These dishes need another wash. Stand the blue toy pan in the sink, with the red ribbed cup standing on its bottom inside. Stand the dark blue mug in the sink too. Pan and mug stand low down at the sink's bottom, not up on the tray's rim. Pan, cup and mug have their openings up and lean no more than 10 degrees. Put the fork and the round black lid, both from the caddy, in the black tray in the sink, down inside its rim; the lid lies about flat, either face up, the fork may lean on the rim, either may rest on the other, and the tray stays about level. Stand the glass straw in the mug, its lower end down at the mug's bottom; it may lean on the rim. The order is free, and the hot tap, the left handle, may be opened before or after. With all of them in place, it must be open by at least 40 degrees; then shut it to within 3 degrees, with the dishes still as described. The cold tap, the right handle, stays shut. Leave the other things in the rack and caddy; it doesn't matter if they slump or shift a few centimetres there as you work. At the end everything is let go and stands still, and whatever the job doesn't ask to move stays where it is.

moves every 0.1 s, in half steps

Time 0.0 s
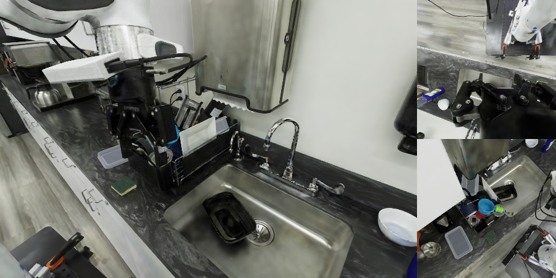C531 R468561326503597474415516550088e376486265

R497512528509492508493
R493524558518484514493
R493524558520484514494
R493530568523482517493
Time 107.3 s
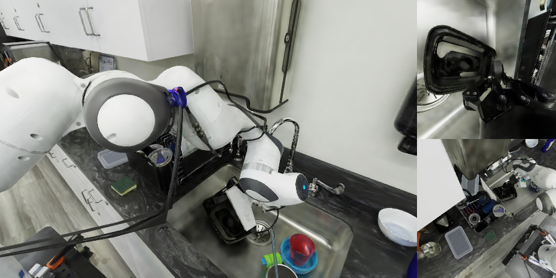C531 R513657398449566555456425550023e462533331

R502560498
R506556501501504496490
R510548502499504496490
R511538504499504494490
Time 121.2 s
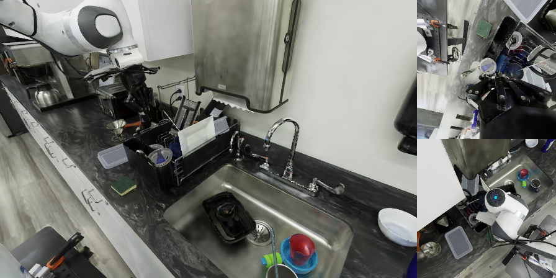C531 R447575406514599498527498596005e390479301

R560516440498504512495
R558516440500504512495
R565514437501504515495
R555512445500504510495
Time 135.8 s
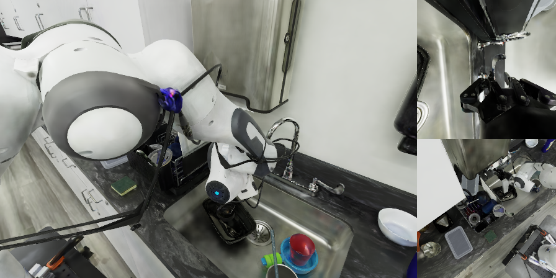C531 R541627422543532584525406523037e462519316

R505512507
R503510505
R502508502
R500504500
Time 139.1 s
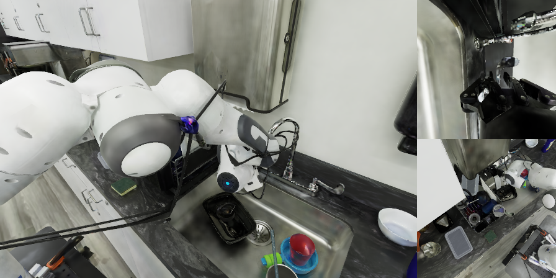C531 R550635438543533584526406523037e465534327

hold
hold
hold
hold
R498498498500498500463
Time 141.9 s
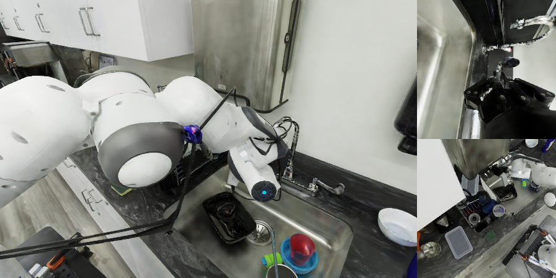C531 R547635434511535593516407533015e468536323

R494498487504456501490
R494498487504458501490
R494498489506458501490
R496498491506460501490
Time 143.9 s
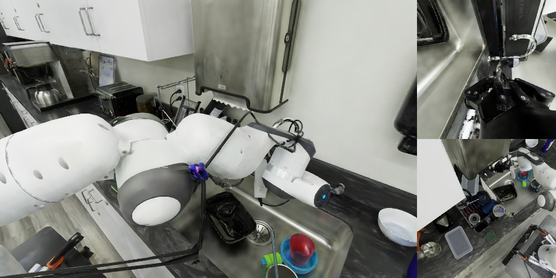C531 R546635428469533589501406535015e471556323

R497500504
R497500504
R497500504
R497500504
R497500504
R497500504
R497500504500504500490
R497500506
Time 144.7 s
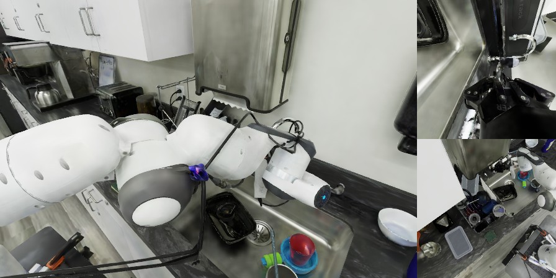C531 R546635428469532590502406534015e471556323

R499500506500508500490
R499500506498510498490
R499500506496514497490
R499500504497518495490
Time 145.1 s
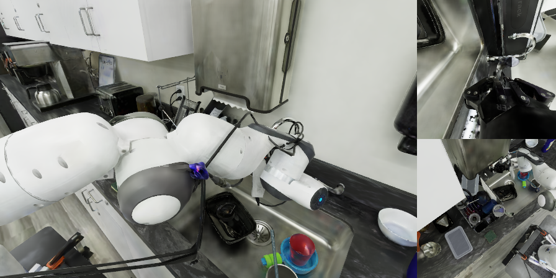C531 R546635429472530591505406533015e471555323

R501500506495522493490
R501500504495526493490
R501500504493530493490
R504500503493532493490
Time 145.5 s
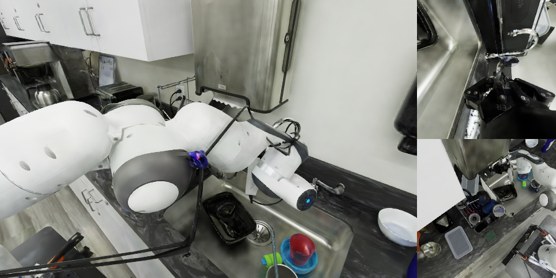C531 R546635432482529594510406532015e470548323

R504500503493536493490
R504500503493538493490
R504500503494540491490
R504500501492542490490
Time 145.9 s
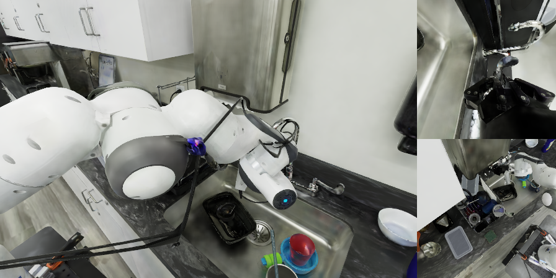C531 R546635434497529596516406529015e469542323

R504498501491542492490
R504498499491540492490
R504498499491538492490
R503498496491536492490
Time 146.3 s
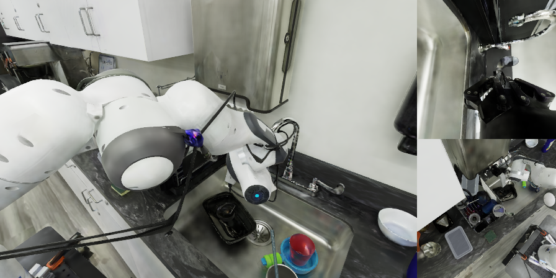C531 R548635437522530593523406524015e468537324

R503498496489532492490
R503498494489530494490
R501498494489526494490
R501498494489522494490
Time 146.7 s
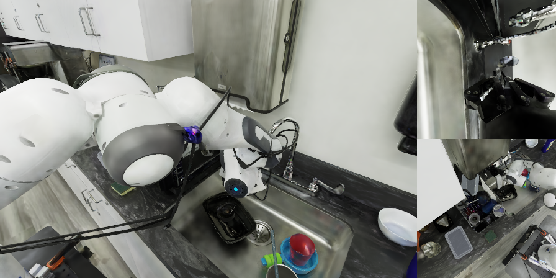C531 R549635438538530587527406521015e467536325

R501498494489518494490
R500498498491516494490
R502498500493512497490
R502498502494510497490
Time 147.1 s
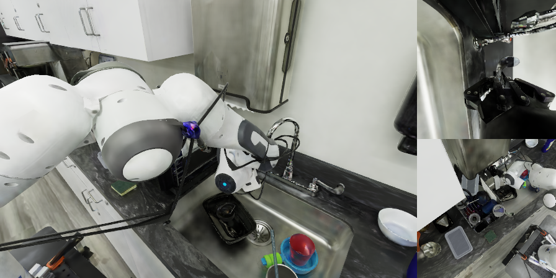C531 R550635438546531583528406520015e466535326

R502498502494508497490
R502498502494508499490
R501498504496504499490
R501498504
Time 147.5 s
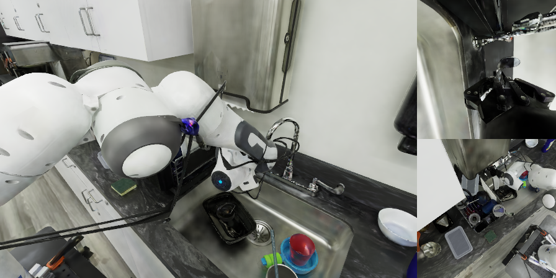C531 R550635438549532581528406520015e465535327

R501498504
R501498504
R501498504
R501498504
R501498504
R501498504
R501498504
R501498504
R501498504
R501498504
R501498504
R501498504
R501498504
R501498504498502500520
R501498504498502500520
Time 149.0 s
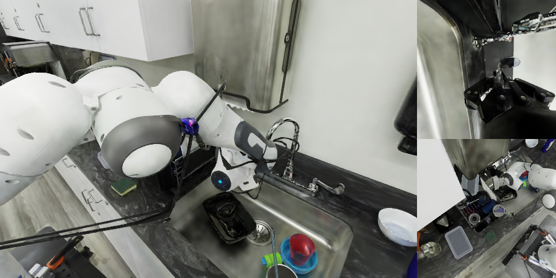C531 R550635438550532581528406520015e465535327

R501498504498500500520
R502496502496498497511
R504496499
R505498497
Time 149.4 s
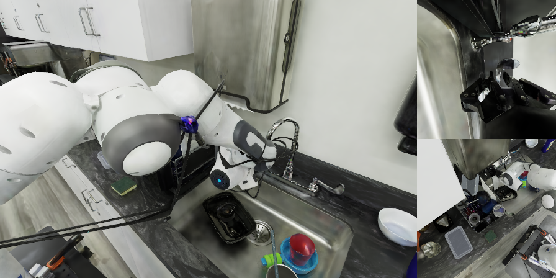C531 R550635439550532580528406519034e465535328

R503500496
hold
hold
R496500499
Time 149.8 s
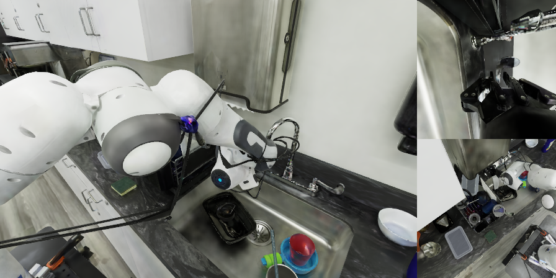C531 R551635438550532580528406520034e465535328

R496500501
hold
R484488479
R471480458
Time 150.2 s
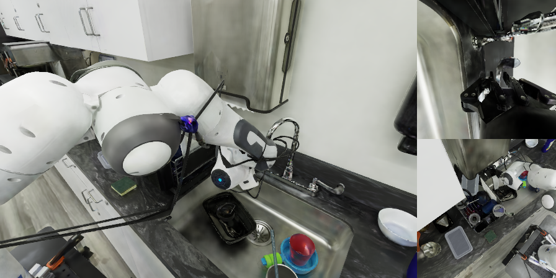C531 R550635438550533580528406521034e465534327

R461460440500500500518
R453442426502500500518
R449426423502502498533
R445418424504502499524
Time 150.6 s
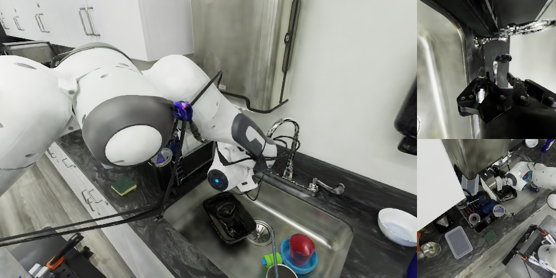C531 R547630430550534580528407523059e463525323

R443416426504502499533
R440418430504502501524
R451438446506502501515
R462456462506502501506
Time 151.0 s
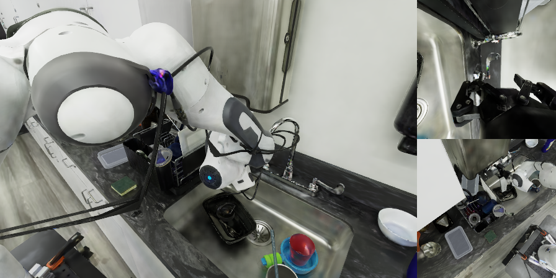C531 R542621422550535579527407525088e459515317

R472474478508502501500
R480484488508502501500
R485488493510502502500
R489486494510504502500
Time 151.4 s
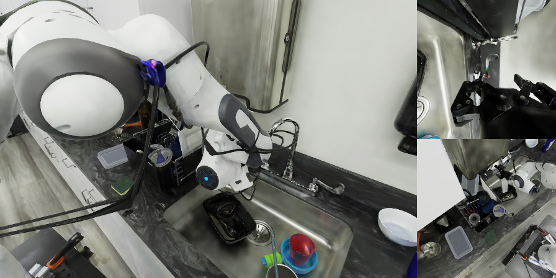C531 R540620421549534580526407524088e457512316

R491486494507504503500
R495488495
R496490497
R498494500
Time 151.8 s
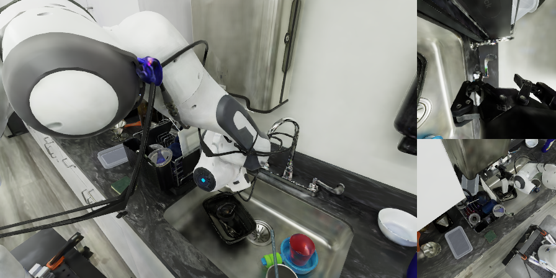C531 R539619420550533580528406521088e457511315

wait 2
R502504502
R504504503
R504504503
R504504503
R504504503
R504504503
R504504503
R504504503
R504504503
R504504503
R504504503
R504504503
R504502503
R504502503
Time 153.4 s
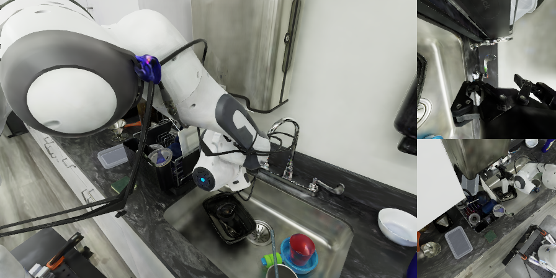C531 R539618420550533580528406521088e457510315

hold
hold
hold
hold
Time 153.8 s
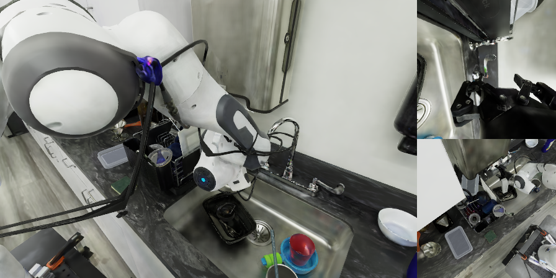C531 R539618420550532580528406520088e457511315

done
